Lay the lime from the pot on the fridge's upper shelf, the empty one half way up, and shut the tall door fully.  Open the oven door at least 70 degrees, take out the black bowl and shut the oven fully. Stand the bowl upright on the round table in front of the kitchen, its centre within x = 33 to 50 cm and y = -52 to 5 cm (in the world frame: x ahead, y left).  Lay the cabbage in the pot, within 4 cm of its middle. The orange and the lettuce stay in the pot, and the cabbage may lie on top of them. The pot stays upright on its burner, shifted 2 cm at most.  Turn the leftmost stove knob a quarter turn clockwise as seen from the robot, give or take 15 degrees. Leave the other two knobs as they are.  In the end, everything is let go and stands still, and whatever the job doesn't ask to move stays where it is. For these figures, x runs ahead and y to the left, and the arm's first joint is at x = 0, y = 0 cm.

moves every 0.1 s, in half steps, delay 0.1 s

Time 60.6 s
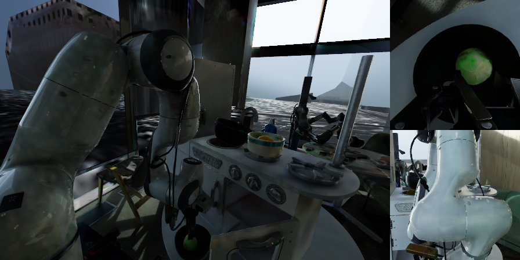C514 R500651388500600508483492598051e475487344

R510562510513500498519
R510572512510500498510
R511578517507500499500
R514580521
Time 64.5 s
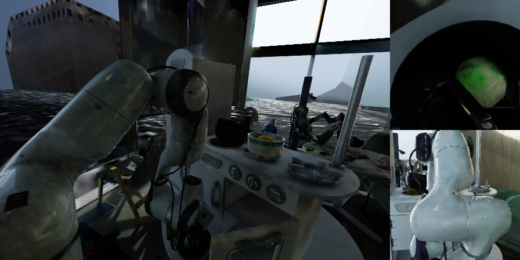C514 R502665391502599515483486598060e484501352

R490342485
R486368475
R485404465
R483444459493498501490
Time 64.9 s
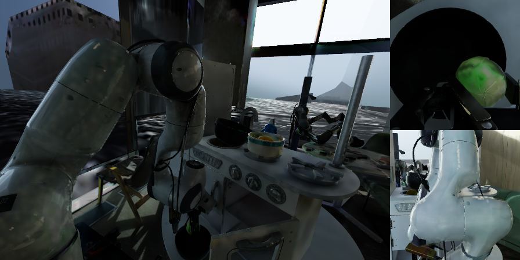C514 R504650395502599517484484597060e479490343

R480470462495498502490
R481480467495498502490
R488480476
R499480486
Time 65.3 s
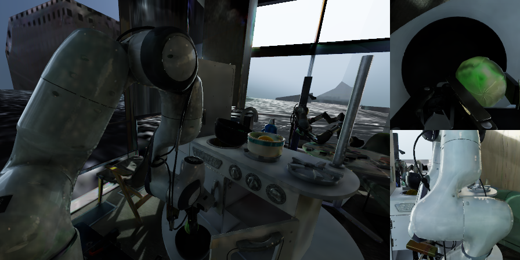C514 R501647391501599514484486598060e476485339

R503482495
R504488500
R501496503
R500502504
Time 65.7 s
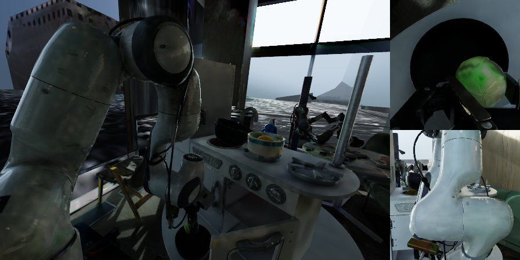C514 R502644390502599514483487598060e475483337

R500506504
R500506504
R500506504
R500506504
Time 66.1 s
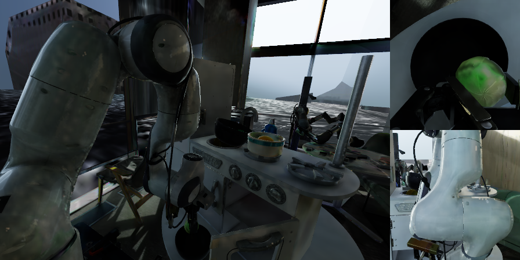C514 R502644390502599514483487598060e474483337

R500506504
R500506504
R500506504
R500506504
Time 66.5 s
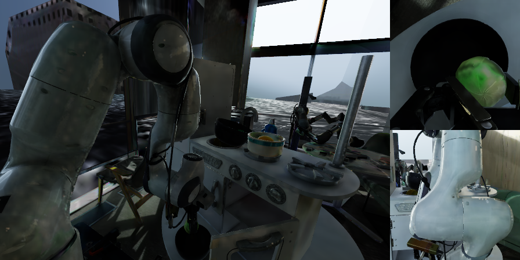C514 R501644390501599514484487598060e474483337

R502504505
R503502506
R505500507
R503500506
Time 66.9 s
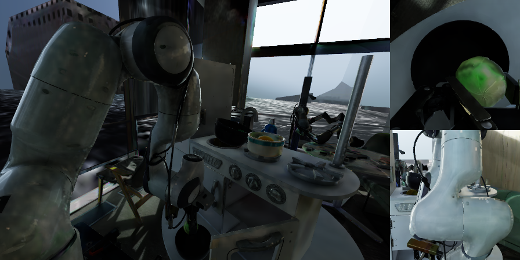C514 R501644390501599514484487598060e475483337

R503500504
hold
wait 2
R503468495501494498490
R504438488503488495490
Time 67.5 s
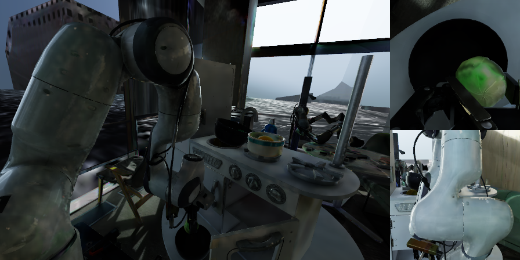C514 R501644390501599514483486598060e475483337

R506406480504482493490
R508384464501478489490
R505388448498478490490
R502402440494480490490
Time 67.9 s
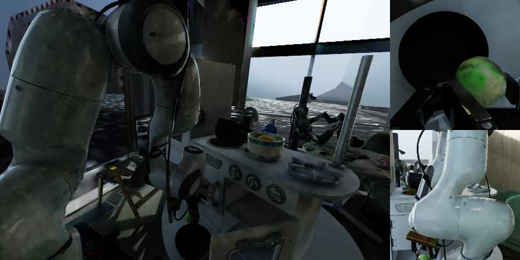C514 R503634394502598520477481595060e472479329

R496426439491484491490
R493444442491486491490
R491460445490488493490
R492470446489488494490
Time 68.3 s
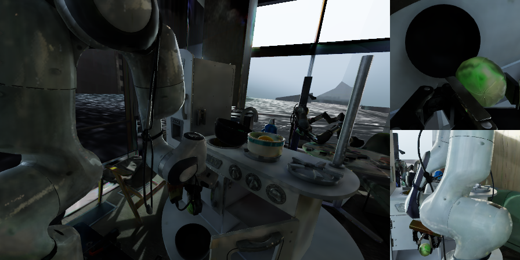C514 R503621393504597523471479593060e460472321

R497470446488488493490
R500466448489486492490
R507430449491480486490
R512390456495474484490
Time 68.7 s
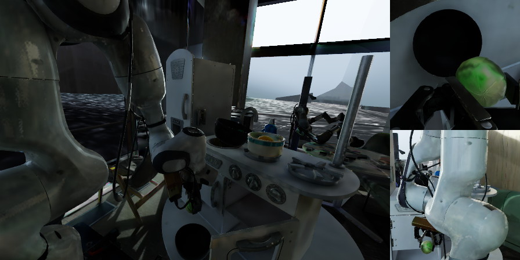C514 R502617387503598522466481592060e441469325

R522342464501466478490
R525306466504462475490
R526290464509460475490
R522290462510460476490
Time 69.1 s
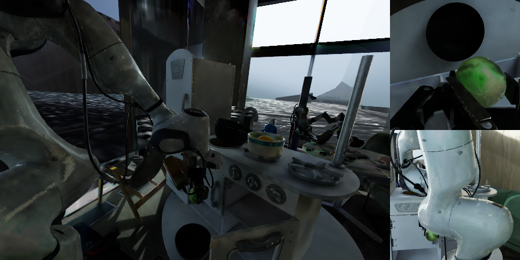C514 R506598384506597522453483587060e416469327

R524298459510460478490e354552468
R526308460508458481490e400542474
R531314462507458483490
R538318466507456483490
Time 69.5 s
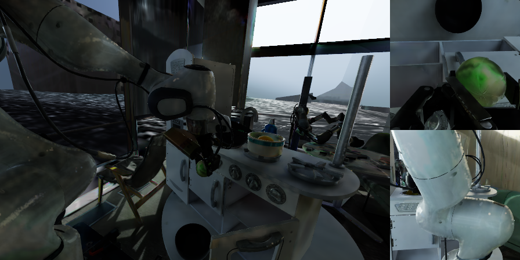C514 R512567379512595529437485576059e396475321

R551322473507456483490
R561326478508454486490
R584340491508452486490e580460481
R606350500508450486490e613450483
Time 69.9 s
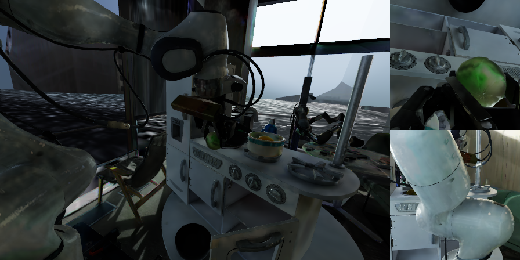C514 R521536374516592536421490561060e397474317

R636382520508448486490
R658410539508448489490
R672442555507448490490
R683462566506448492490
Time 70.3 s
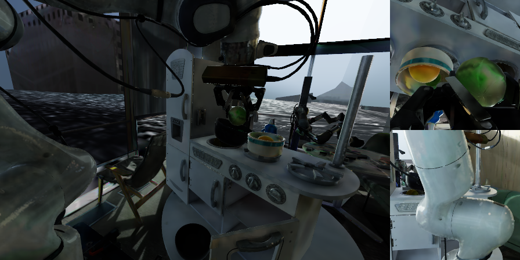C514 R541519376518589543410497543060e414469315

R666474563506454492490
R650476559508460493490
R599482544507470495490
R553482533504478497490
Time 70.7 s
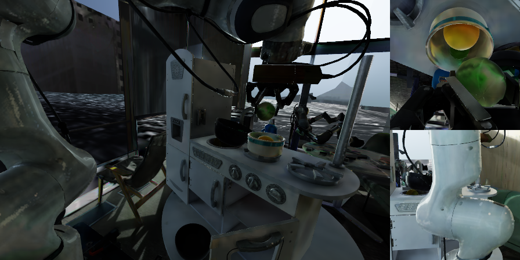C514 R563518383514587548404499529060e437466315

R517484523501484498490
R496482516501486498490
R489484512501488498490
R488488510501488498490
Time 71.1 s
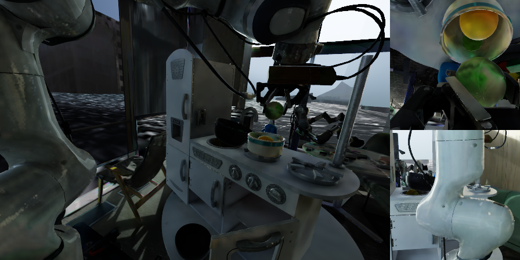C514 R566517384512586549403499526060e444467316

R492492507501490498490
R495496504501494498490
hold
hold
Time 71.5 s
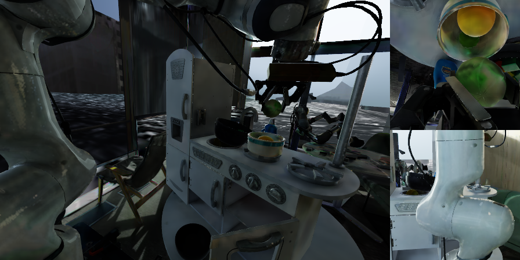C514 R566516385511587549402500522060e444467316

hold
hold
R503530515502504501490
R508560532502506501490
R512590545502510501490
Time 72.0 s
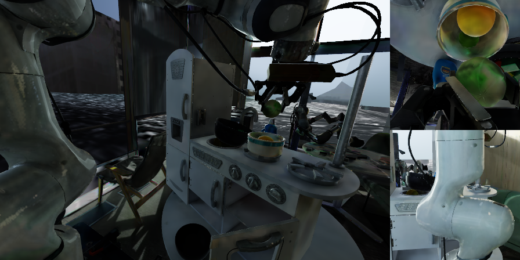C514 R565517386511587549402500521060e445467316

R517608552503512499490
R514602542503512499490
R511586531501512498490
R507560517501512498490
